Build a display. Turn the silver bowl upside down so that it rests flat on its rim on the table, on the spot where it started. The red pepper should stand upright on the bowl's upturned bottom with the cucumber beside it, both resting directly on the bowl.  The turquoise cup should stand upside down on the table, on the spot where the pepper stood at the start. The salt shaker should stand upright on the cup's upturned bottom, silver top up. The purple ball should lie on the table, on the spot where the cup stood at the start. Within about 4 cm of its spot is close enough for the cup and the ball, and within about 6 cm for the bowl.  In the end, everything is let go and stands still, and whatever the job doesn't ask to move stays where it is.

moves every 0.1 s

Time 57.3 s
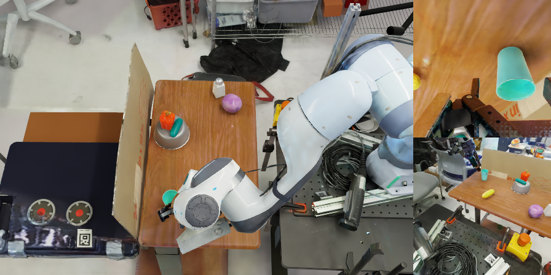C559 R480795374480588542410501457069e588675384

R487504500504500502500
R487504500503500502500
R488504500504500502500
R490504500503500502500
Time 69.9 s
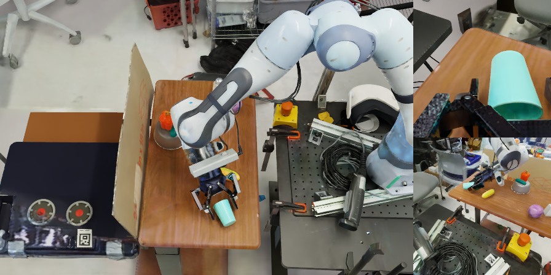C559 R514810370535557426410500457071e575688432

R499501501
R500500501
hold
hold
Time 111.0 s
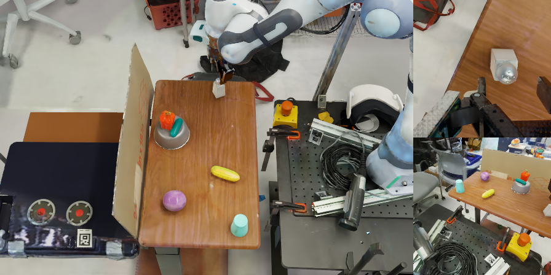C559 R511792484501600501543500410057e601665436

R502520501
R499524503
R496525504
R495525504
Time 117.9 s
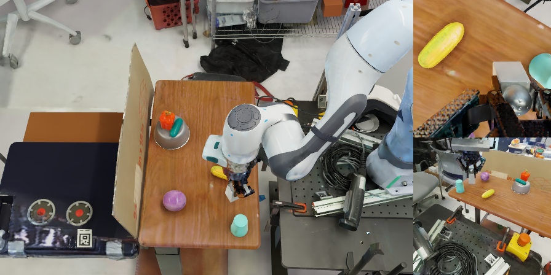C559 R520788380499600498546499411030e613654407

R512482468502503498490
R511482467502503498490
R509484476502503498490
R508486480502503498490
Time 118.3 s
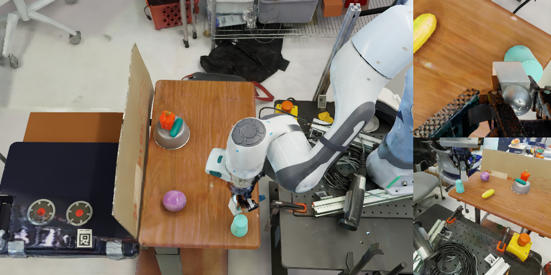C559 R521787370499600498545498411030e613654405

R507487484502503498490
R507489485502503498490
R506489486502503498490
R506491489503503498490
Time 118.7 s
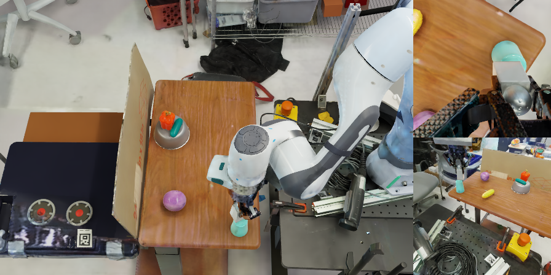C559 R522785364499600497545498411030e614654404

R505492493503502498490
R504495497503502498490
R503498499503502498490
R503501500503502498490
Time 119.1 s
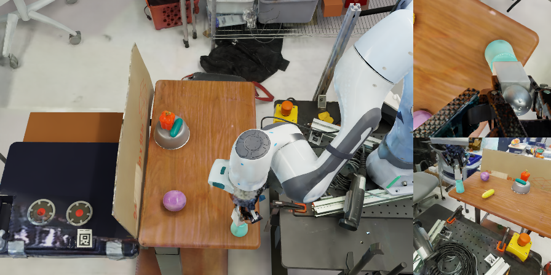C559 R523786362500600497545498411030e613654404

R502503500503502499490
R501501500503502499490
R500498501503502500490
R498496502503502500490
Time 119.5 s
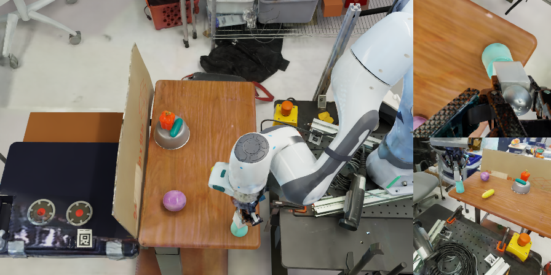C559 R524788361501600497544497410030e612655403

R498495502503502501490
R498494503503501501490
R499494503503501501490
R499495503
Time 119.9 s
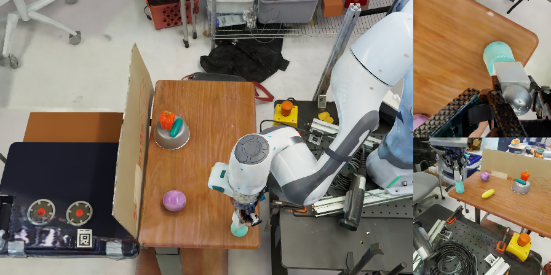C559 R523787361500600499544499410030e612655403

R501495503
R502496503
R502497504
R502497504
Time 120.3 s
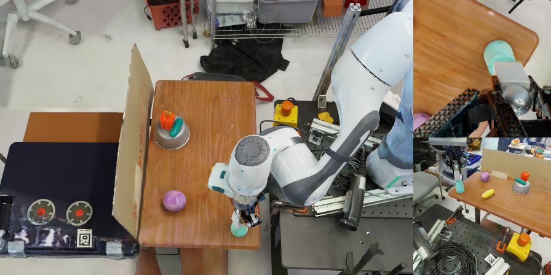C559 R523787361500600500543500410030e612655403

R502497503
R502498502
R501499501
hold
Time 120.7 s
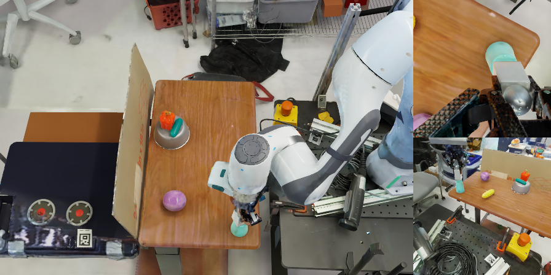C559 R523786362500600500543500410030e612654403

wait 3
R501504501
R501507501
R501507501
R500509500
R499511500
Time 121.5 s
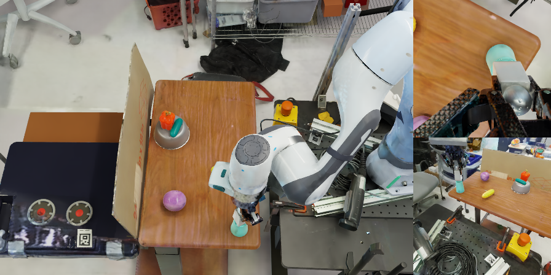C559 R524787362501600501543500410030e612654404

R498511499
R497513498
R496515498
R495514497
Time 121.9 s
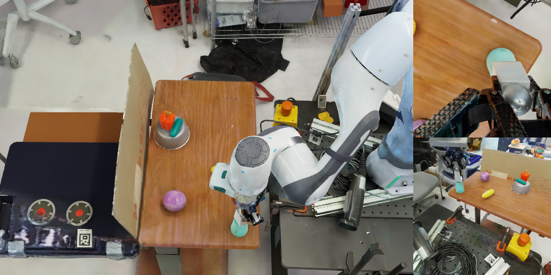C559 R525788363502600501544500410030e612655404

R494515497
R493516497498501502490
R500500500500500500490
hold
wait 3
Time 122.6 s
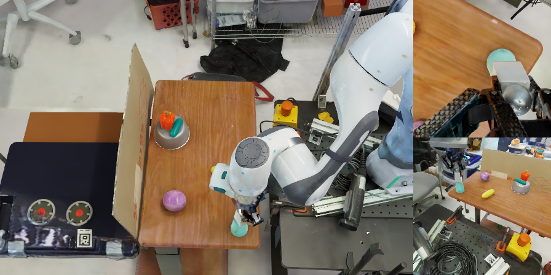C559 R525789363502600502544501410030e611655404

R500500500499501501515
R500500500498501502515
R500487500498501502515
R500475499498501502508
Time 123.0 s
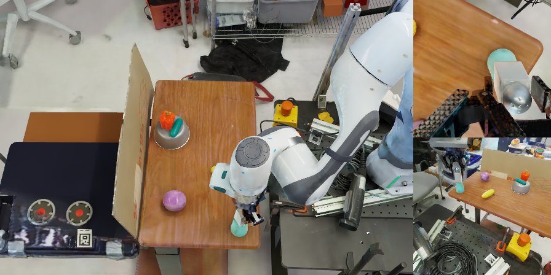C559 R525789363502600502544501410045e612655404

R502456500498501502510
R507441501498501501510
R514435503498500500528
R519435504498499500519
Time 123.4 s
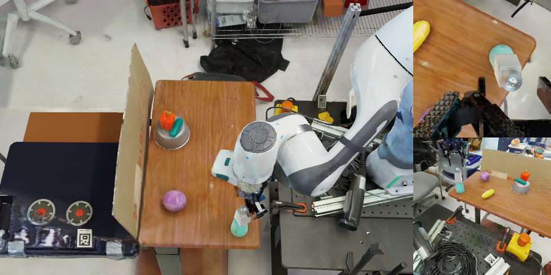C559 R526773365500600502542502409063e623651404

R521445504498499500531
R520456503498499500521
R515474501497499500511
R510489500497498500500
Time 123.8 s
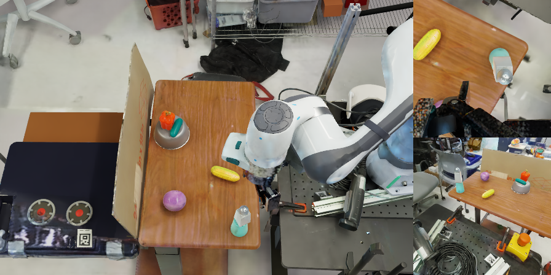C559 R530760366500600503542503409089e635649404

R506499498497498499500
R504503497497499499500
R502503496497499499500
R501502496497499499500
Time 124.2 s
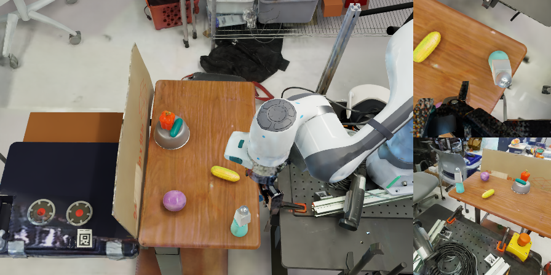C559 R532759367500600502542502409089e637649404

R500501496497499499500
R499500497
R499500498
R499500498
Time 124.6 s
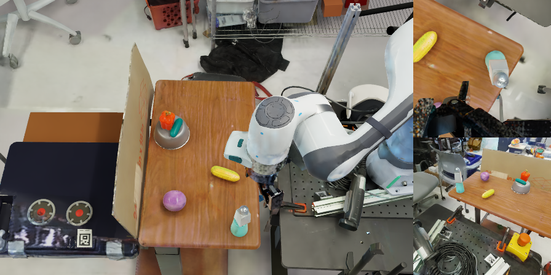C559 R532759366501600500543500410089e637649404

R499501498
R499501498
hold
hold
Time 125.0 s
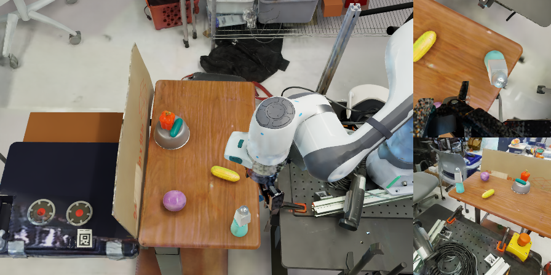C559 R532759366501600500543500410089e637649404

hold
hold
hold
hold
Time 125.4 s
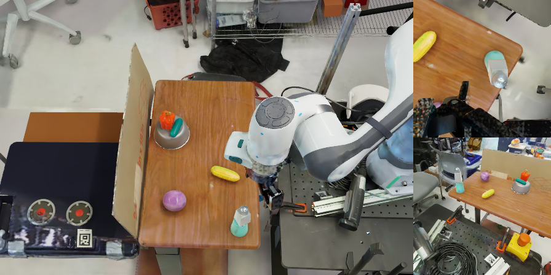C559 R532759366501600500543500410089e637649404

hold
R498500500
R498499500
R498499500
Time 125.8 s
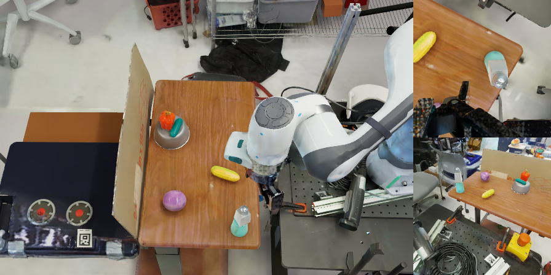C559 R532760366501600500543499410089e636649404

R498499499
R498499499
hold
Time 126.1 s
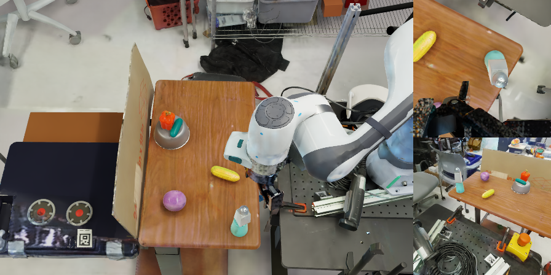C559 R532760366501600500543499410089e636649404

hold
hold
hold
hold
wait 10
done
